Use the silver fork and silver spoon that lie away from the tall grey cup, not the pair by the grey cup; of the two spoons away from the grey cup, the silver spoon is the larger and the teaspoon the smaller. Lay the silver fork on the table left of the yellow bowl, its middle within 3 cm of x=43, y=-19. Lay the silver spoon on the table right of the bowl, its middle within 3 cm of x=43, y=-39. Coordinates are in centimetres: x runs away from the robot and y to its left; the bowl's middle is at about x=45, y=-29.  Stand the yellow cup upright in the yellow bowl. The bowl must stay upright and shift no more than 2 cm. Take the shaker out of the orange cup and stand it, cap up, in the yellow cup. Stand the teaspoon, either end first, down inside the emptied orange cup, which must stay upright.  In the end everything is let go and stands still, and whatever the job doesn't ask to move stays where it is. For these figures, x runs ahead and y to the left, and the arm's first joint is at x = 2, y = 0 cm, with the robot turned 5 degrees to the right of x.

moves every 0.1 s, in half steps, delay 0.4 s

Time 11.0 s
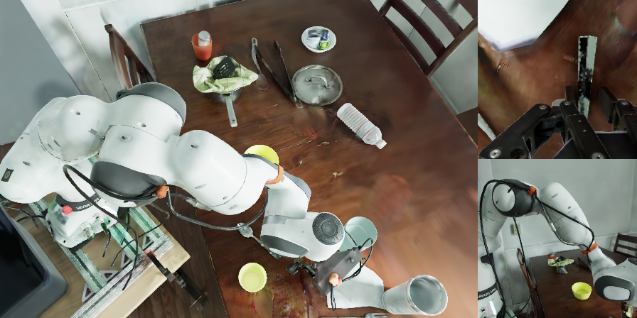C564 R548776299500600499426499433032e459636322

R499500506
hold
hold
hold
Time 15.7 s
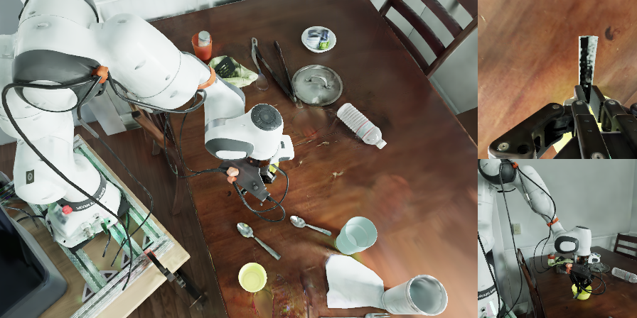C564 R511755358496600501420496560013e431608350

R452502550499506490490
R450510553499506490490
R445520559499506492490
R455514546499504492490
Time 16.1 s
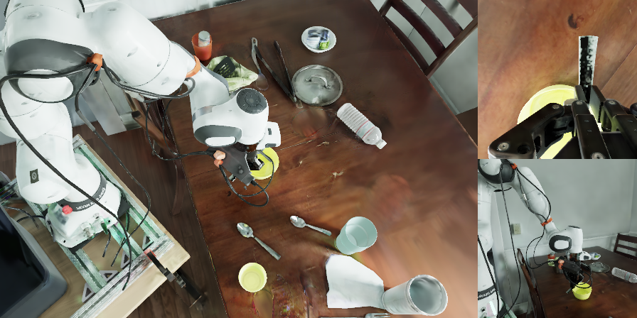C564 R503756369496600501422496563013e427606352

R463530539499504492490
R471542530499504492490
R475550525497504492490
R480554519497504494490
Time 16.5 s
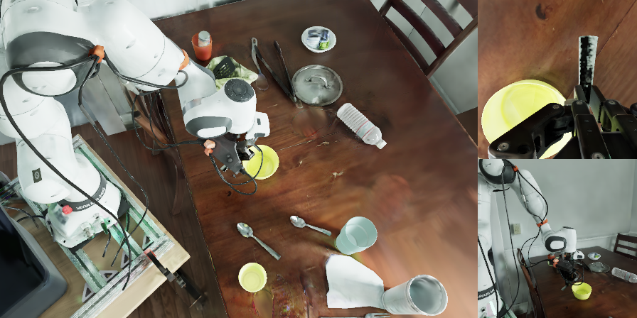C564 R497758378496600501423497563013e426606355

R488552514499504494490
R495544507499504492490
R500538502499504492490
R502530502499504492490
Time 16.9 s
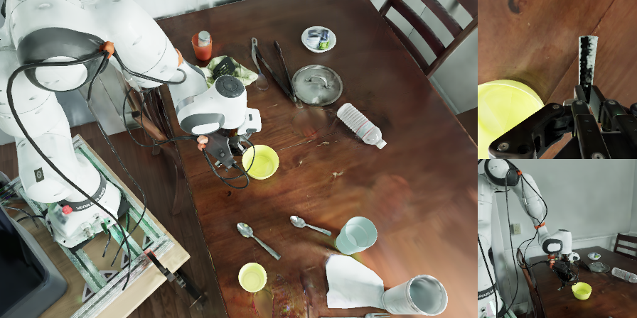C564 R492763383497600501423497564013e428607358

R502524502499502494490
R504516503499502494490
R506514503499502494490
R507516505499502492490
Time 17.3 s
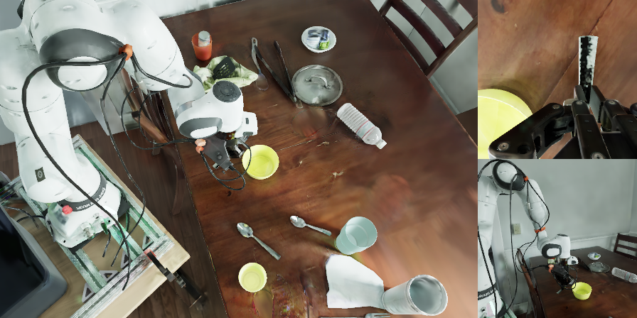C564 R491770384497600500423498564013e433610360

R506516503499502492490
R504516503499502494490
R504512503499502494490
R506506503499502494490
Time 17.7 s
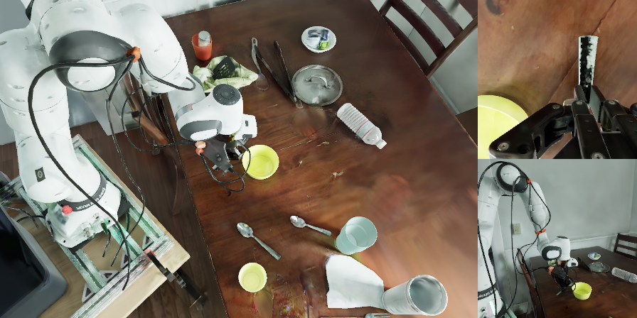C564 R490772384497600500423497564013e435612361

R506502503499502492523
R506500503499502492523
R504500501499502492523
R504500501499502494514
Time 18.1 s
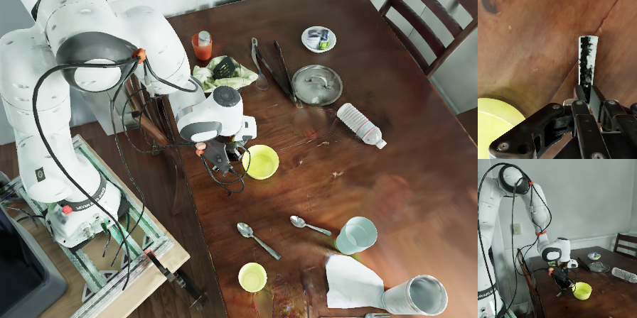C564 R490775384497600500423497564013e437613362

hold
R499500494
R497500492
R497500492
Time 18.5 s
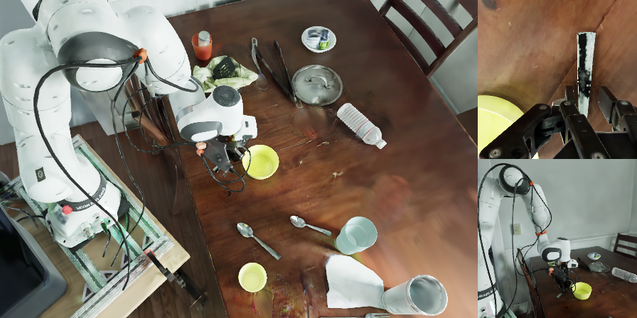C564 R491775385498600500423498564034e437613362

R497500494
hold
hold
hold
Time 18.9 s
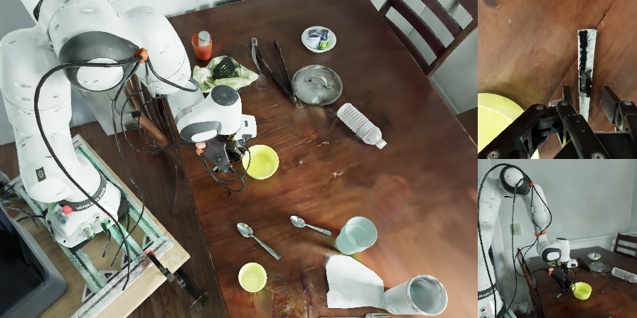C564 R491775385499600500424500565036e437614362

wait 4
R500464498
R501428494500502500500
R509404457498512498500
R510388418496524500500
R507406396496528500500
R503430391496528502500
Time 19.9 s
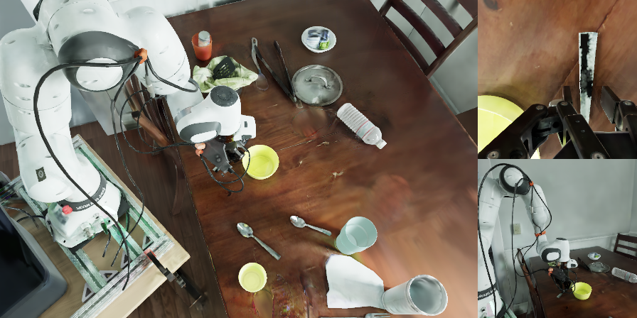C564 R492774384500600500424500565036e436613362

R501454395496526502500
R497472424497518504500
R499480428499518504500
R503482425499520504500
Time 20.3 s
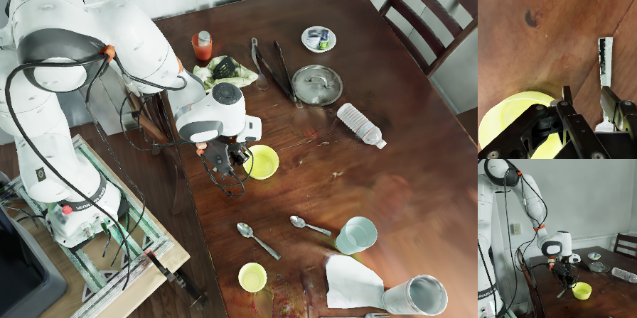C564 R496762374502600499431503572036e427607356

R507480412496522502500
R503480427499518504500
R505478425499518504500
R506478421499520504500
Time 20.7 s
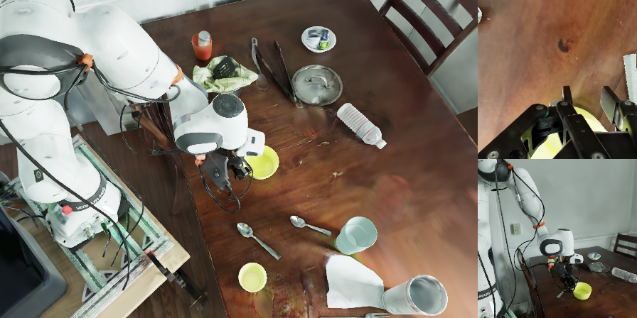C564 R498758362503600497438504579036e424604352

R511476412496522502500
R509478428498518502500
R513478426499518504500
R515478424499520504500
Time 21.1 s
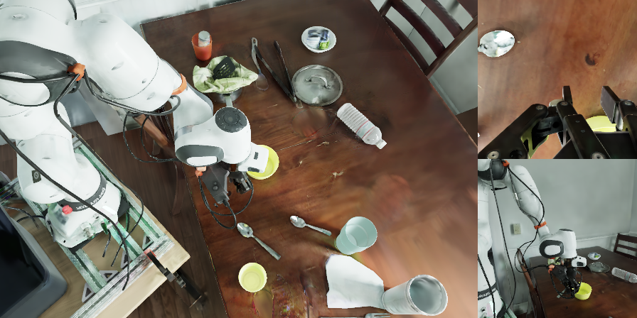C564 R500757350503600496447506584036e424604349

R519476411499522504500
R515480428499518504500
R517480423497518504500
R518482421497520504500
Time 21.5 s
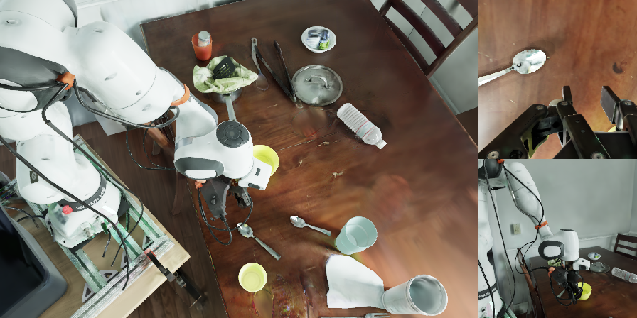C564 R501755339504600494455507589036e423604346

R521482411497522504500
R517486427499518504500
R518490421499518504500
R520492417499520506500
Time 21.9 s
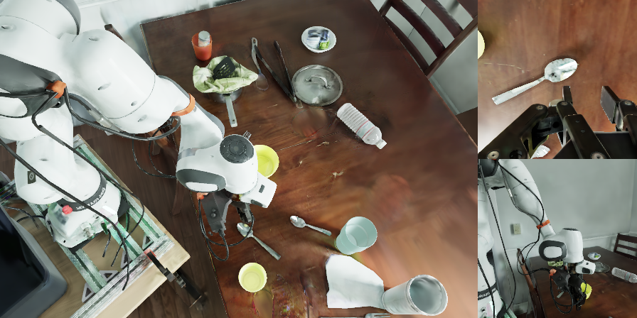C564 R504753328504600493464508593036e423604344

R521492409497522506500
R518496431499516506500
R518498437499516506500
R517500443499514506500
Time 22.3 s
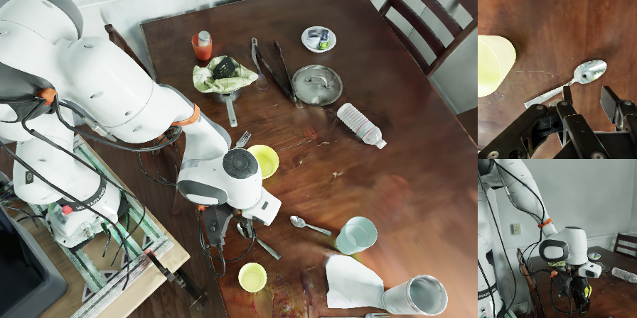C564 R506750317505599491473510596036e423604342

R517500445499514506500
R516500448501514506500
R514500454501512506500
R511500462501512506500
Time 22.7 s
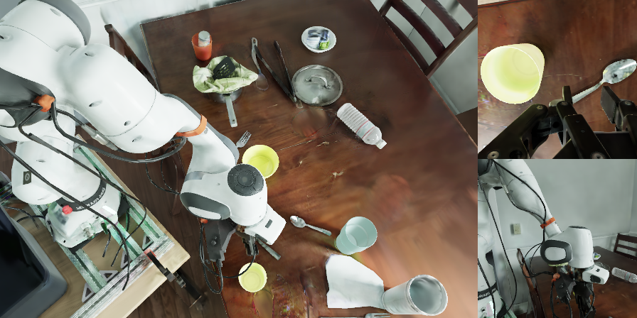C564 R508749306504599489481511598036e425604340

R511502474503510506500
R509502479503508506500
R509502479503508506500
R507502479502508504500
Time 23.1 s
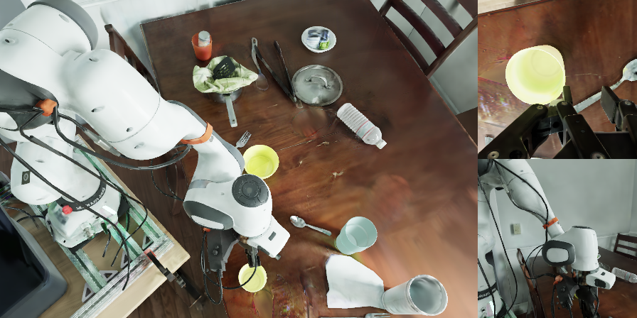C564 R510748299503599488486513598036e427605339

R507502479502508504500
R508502481504508503500
R506502485505506505500
R507504489505506505500
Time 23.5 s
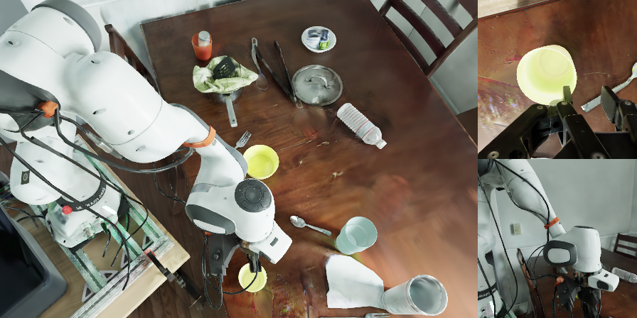C564 R511747296503599487489513598036e428606338

R505504495505504505500
R506506497505504505500
R504506498505504505500
R504504498505504505500
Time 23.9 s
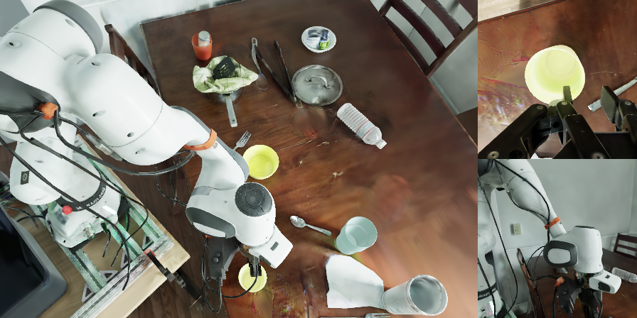C564 R511747294503599486491514599036e428606338

R506504497
R506504499
R504504501
R502502504
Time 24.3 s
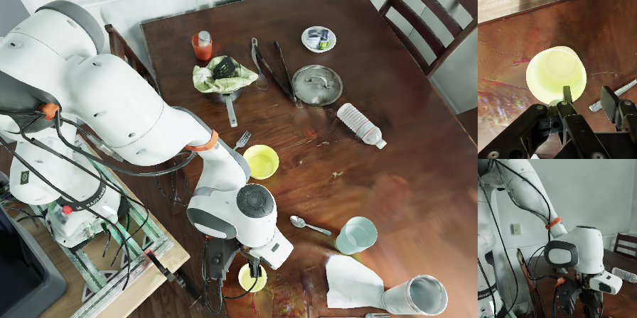C564 R511747293502599487492513599036e429606338

hold
hold
hold
hold
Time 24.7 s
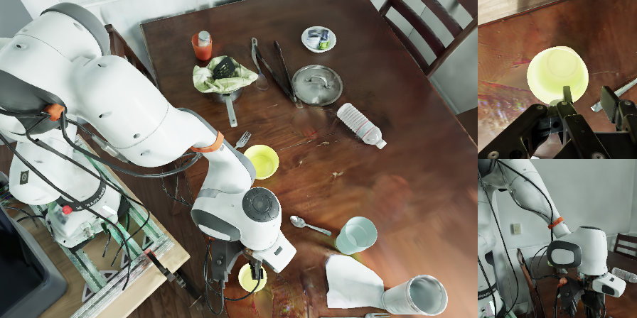C564 R512748293500599488493512599036e430607338

hold
hold
hold
hold
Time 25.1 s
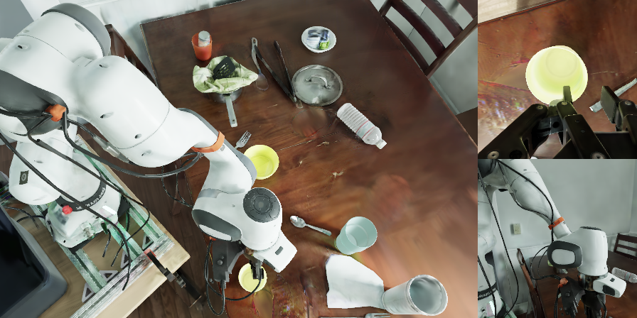C564 R512748293500599488492512599036e431607338

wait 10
R496500500
R496502500
R494524499
R492540499
R494552497
R501558492
R509558489
R513554488
R515542488
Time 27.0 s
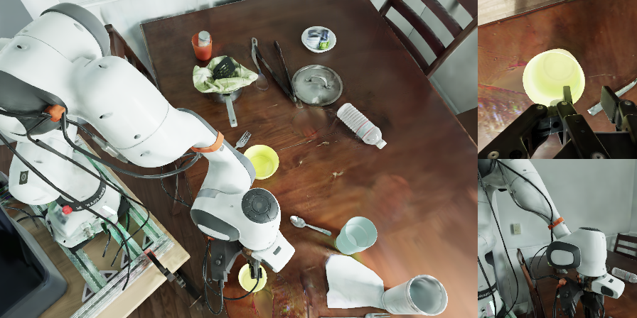C564 R510749294499599489492511599036e431607338

R515536488496498497500
R517534488496498497500
R517532488495498495500
R517534488
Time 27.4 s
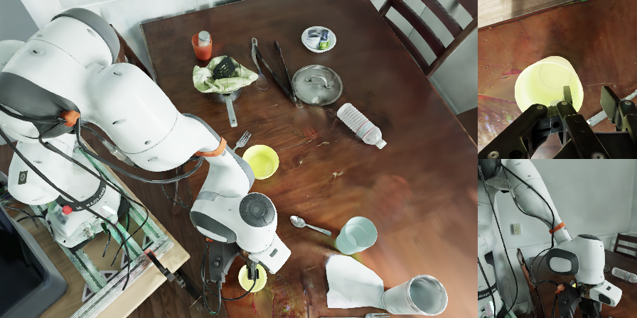C564 R509755294499599490493510599036e434609337

R514534486
R512530486
R513524488
R515520488
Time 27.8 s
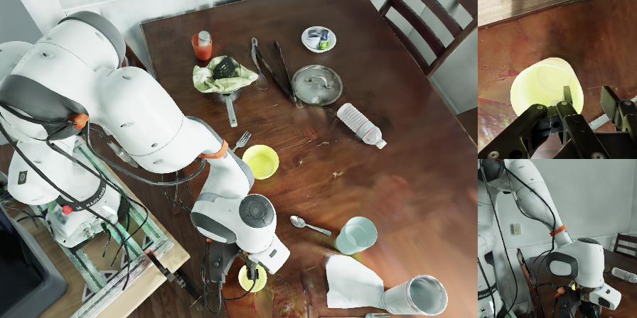C564 R509758294499599490492510599036e436610337

R515516490
R515516488
R515516488
R511514491
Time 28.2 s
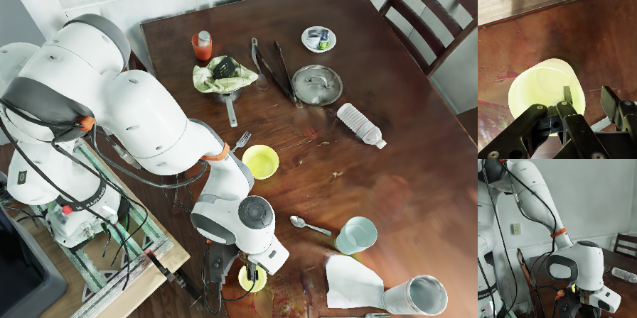C564 R509760294499599489492511599036e438611337

R509512493
R509506495
R508500497
R506498497
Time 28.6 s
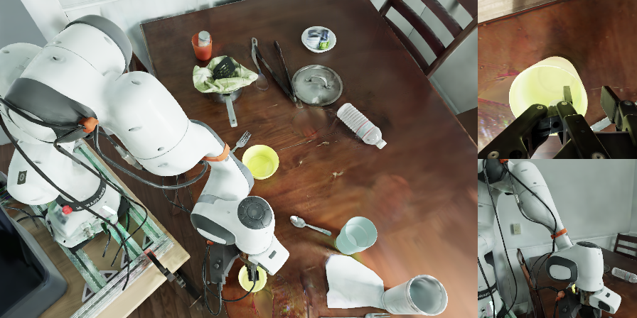C564 R510761294501599489492511599036e439612337

hold
hold
hold
R496498502
